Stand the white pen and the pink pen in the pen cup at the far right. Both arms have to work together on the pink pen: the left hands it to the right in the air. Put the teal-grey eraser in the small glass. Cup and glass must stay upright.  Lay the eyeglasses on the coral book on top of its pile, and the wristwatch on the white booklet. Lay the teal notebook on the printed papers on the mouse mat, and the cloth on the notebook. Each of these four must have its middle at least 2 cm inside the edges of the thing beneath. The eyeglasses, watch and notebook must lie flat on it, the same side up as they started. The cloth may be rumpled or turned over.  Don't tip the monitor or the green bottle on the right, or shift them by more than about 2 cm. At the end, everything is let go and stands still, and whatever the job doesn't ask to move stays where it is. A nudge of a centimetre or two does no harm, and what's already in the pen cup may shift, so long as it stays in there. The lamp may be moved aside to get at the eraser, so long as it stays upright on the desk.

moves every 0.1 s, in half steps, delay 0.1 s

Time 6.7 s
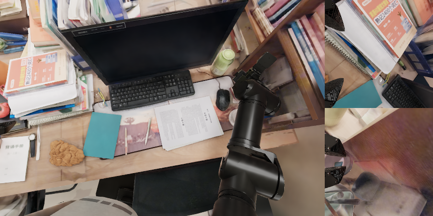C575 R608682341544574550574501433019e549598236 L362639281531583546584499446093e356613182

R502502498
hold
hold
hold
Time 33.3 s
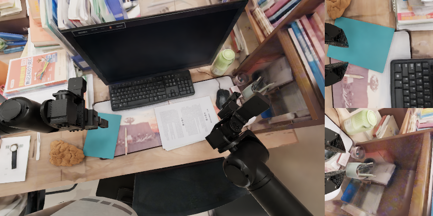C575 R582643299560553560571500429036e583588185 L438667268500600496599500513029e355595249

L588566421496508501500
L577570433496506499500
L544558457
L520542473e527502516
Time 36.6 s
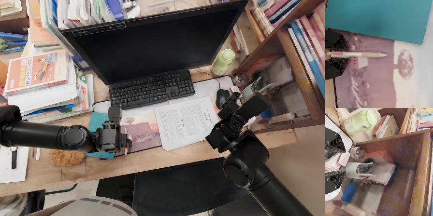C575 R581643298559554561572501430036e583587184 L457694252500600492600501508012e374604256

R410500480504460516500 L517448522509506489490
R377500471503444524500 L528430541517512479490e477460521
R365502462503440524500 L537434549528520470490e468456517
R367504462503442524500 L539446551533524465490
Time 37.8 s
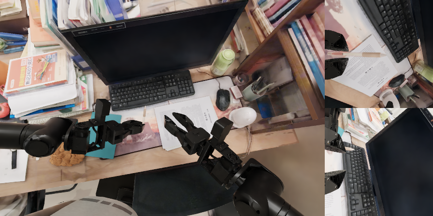C575 R503643281441546566579547539036e588571177 L482666276570565530568452445012e356593252

R438508535505488507500e467602509 L519486536523514475490
R470506530e472568504 L507498523514508486490
R493500521 L503500508505504493490
R499500508 L498504502
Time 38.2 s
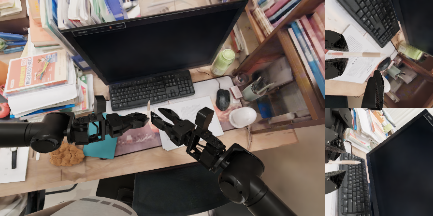C575 R492645286433542561573549547036e583588179 L486662282583547530553451431012e355594250

R503500506
R503500504
R503498504
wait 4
R493504507
R486510514
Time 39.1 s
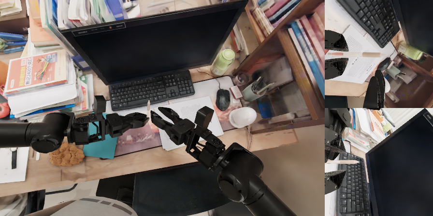C575 R492645287433542562574549546036e582590180 L486663282583547530553451431012e355595250

R469518527
R459526536
R466516529
R480510517
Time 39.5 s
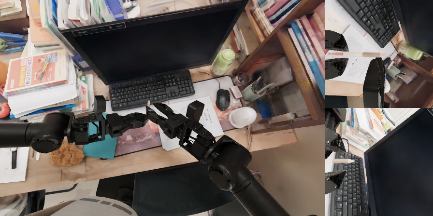C575 R486649292433542562574549546036e578598183 L486663282583547530553451431012e355595250

R491506507500500500464
R494504501500500500464
R498504498500500500475
R497504496498500500492
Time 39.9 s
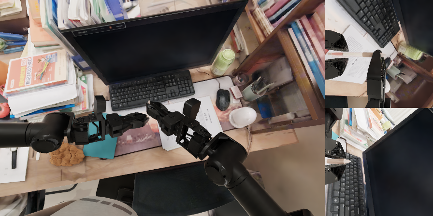C575 R485650294434541562574549546009e576600185 L486663282583547530553451431012e355595250

R497504496498500500492
R497502496500498500492
R497502496
hold
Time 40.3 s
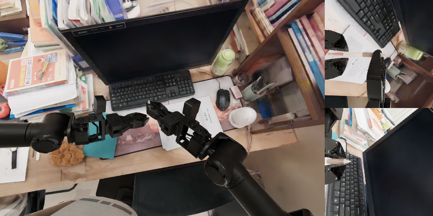C575 R485650294433541562574549546010e576600185 L486663282583547530553451431012e355595250

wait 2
L502498502500500500519
L502498502500500500519
L500498502500500500516
R503498504 L500500500500500500507
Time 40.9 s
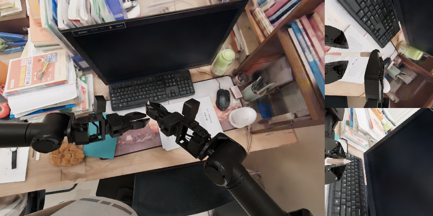C575 R484650294433541561573549547010e576600185 L486663282583547530553451431026e355595250

R503498504
R503498504
R502498502
hold
R517498504 L490494497
R531500504 L481488493
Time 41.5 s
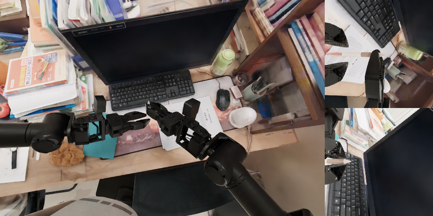C575 R485650294433541561573549547010e576599185 L486663282583547530553451431030e355594250

R570506506493512493491 L469486492500502502500
R598510504488522488491 L464486491503504504500
R593510503481534478491 L448482491503508508500
R577516499474544471491 L437480485501512510500
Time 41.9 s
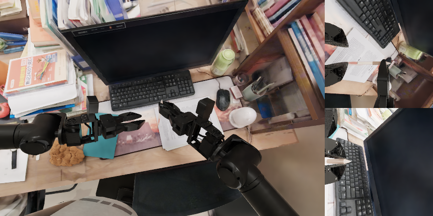C575 R501652295444550566582546534010e580594183 L480660280583549528552452430030e350590247

R558508496473542469491 L435486495504516514505
R561506500473544469491e482532517 L439494498504520518505
R566500507480546471491e471548522 L445504508505524522507
R570500508482546472491 L451508513505528523505
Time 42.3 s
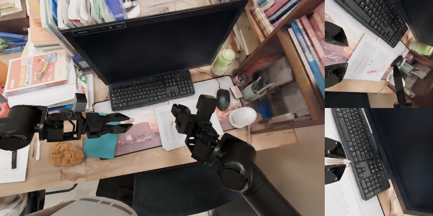C575 R517656295484574566596527494010e579595185 L467659276580558517547458422034e343580245

R584494510486548472491 L454512521507530523507e504486514
R599492514492550469491 L457514522507530523505e508492517
R612484519502548469491 L462514519507528523507
R618478524512544470491 L464514517508528525505
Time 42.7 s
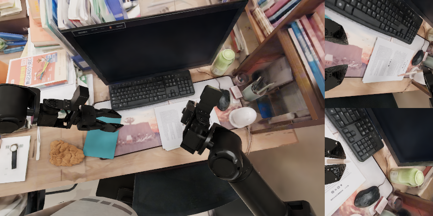C575 R538655297525578558590503457010e573603191 L457663278570571502534468412042e344577248

R625472525518538471491 L464514517507530523507
R623470525522532473491e486518488 L464516515505530523505
R626468523526530472491e483522482 L460520514504530526507
R624468523527530474491 L462520513506530525505
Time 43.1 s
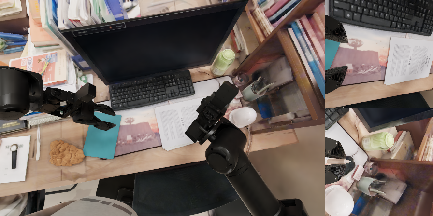C575 R565647304556559558575493434010e571606191 L449667279555583490518476405049e348575254

R624468523527528474491 L460522514505530523507
R625466525527528474491 L457524512503530524505
R625468525525528474491e460536516 L456530516505526522505
R621470527525526476491e449542527 L458532516505522520500e520506513
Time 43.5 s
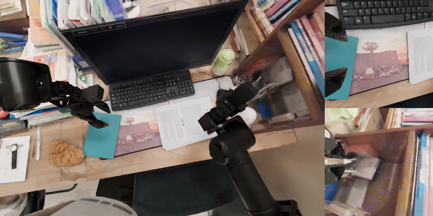C575 R592639309577533554558495419010e568609192 L440672282537591483500481402056e354573260

R613490525520522485491 L456538516502516516500e513512506
R603500528512516488491 L460544514499512510500
R588506534507510493491 L467540509499508506500
R576516538 L475532506499504504500
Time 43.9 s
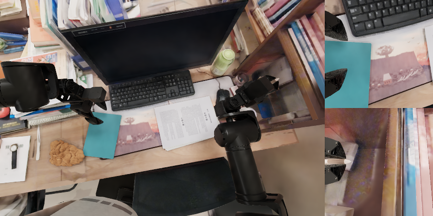C575 R614637315587517547547500412010e561614199 L432679286526595481490483402058e356574262

R552512527 L482524504
R534506513 L484522502
R513502508e489504510 L490514497
R505500503e490506501 L495508495
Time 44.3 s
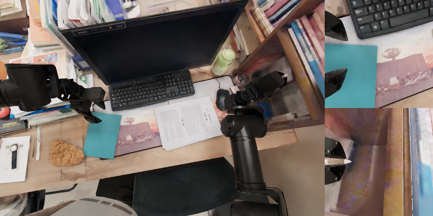C575 R624639320588516546546500411010e559613205 L429683288525595481489483402058e357575262

L497506494
R500504498 L497506494
R498504498 L497504496
R498504498 L497504496
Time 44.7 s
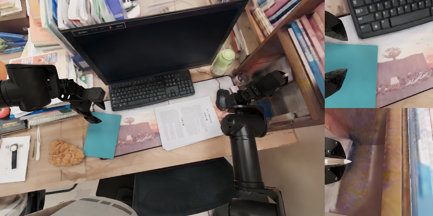C575 R624639321588516545546500411010e558614206 L429683288525595481489483402058e357575262

L497504496
hold
hold
hold
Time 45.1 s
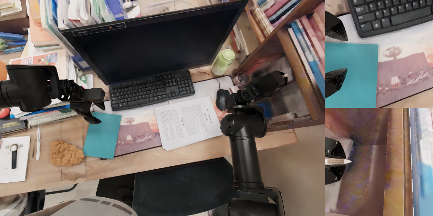C575 R624639320588516545546500411010e558614206 L429684287525595480489483402058e357575262

hold
R498508500
R498516498
R497534496
R495550497
R493562495
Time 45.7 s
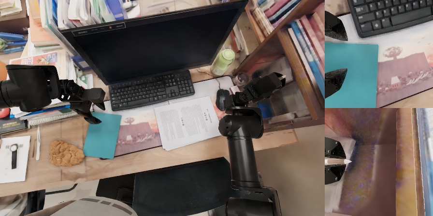C575 R624643320588516545546501411010e556615207 L429684287525595480489483402058e357575262

R493562495
R495560497
R494562497
R495546497
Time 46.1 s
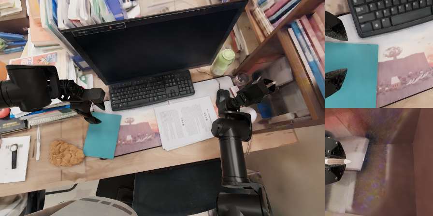C575 R623656319588516545546501411010e551617209 L429684287525595480489483402058e357575262

R498528498
R500508502500500500515
R500502502500498500515
R500498502500498500513
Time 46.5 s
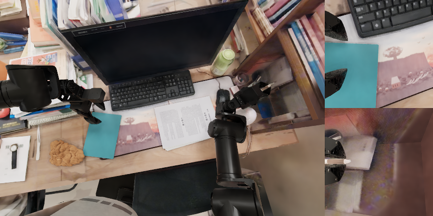C575 R622661319588517545546500411015e548618212 L429684287525595480489483402058e357575262

R500498500500500500505
hold
hold
hold
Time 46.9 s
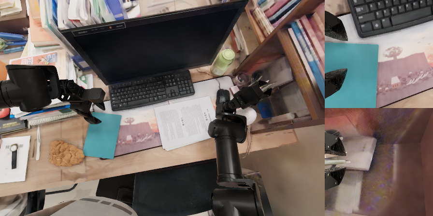C575 R622661319587517546546500411023e548618211 L429684287525595480489483402058e357575262

hold
hold
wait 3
R487492494 L500512502
R474484486 L503524504
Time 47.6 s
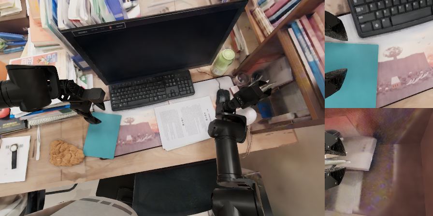C575 R622660318588517545546500411023e549618210 L429684288525595481489483402058e357576262

R443470472498496500500 L502538500
R419460459496496503500 L504544499
R397456454490484516506 L501538496
R384458450482472529506 L502526498
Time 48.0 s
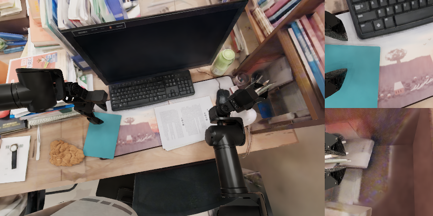C575 R610654312586521546548499412024e554619198 L429691288525595481489483402058e359579262

R387446443478466533510e554470393 L502512500
R383446444477462536507e544464413 L504506499
R421454457486474526506 L504502499
R458464474492486513500
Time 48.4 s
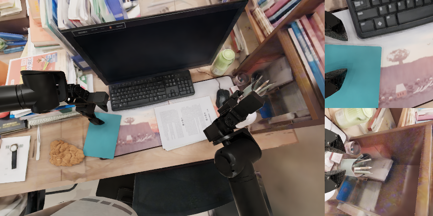C575 R586646301565549558567499426033e564613180 L428694288525595480490483402058e360580262

R482488486495494505500
R496492499
hold
hold
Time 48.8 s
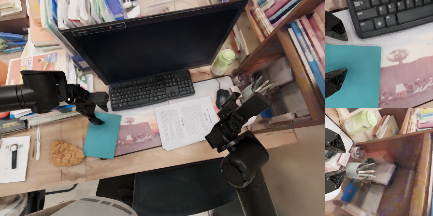C575 R582643299560553560570500429035e567610177 L429694288525595481489483402058e360580262

hold
L502500498
L501500496
L497498482
L495498466
L492498455
L491500449
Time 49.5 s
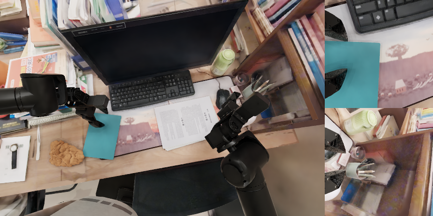C575 R582643299560553560571500429035e567610177 L429694284525595481489483402058e358580261

L490500445
L490498445
L490498443
L490500445
